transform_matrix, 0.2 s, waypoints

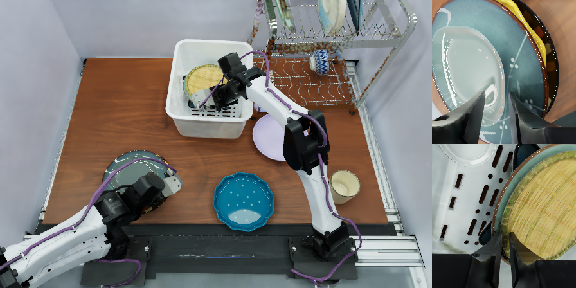R 488 2 99, 25 51 -82, 82 34 46, 10. L 164 241 67, 63 -7 -77, -68 -53 -51, 30. Camera -160 19 971, 48 -1 -88, 0 -100 1
right matrix: -0.511 0.822 0.252 0.488 0.793 0.338 0.508 0.002 0.332 0.459 -0.824 0.099; gripper: 0.010
left matrix: 0.370 -0.680 0.633 0.164 -0.847 -0.526 -0.071 0.241 0.381 -0.510 -0.771 0.067; gripper: 0.030

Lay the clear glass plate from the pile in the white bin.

right matrix: -0.525 0.809 0.265 0.491 0.786 0.342 0.515 0.004 0.326 0.479 -0.815 0.106; gripper: 0.009
left matrix: 0.369 -0.682 0.631 0.164 -0.851 -0.521 -0.066 0.241 0.374 -0.513 -0.773 0.067
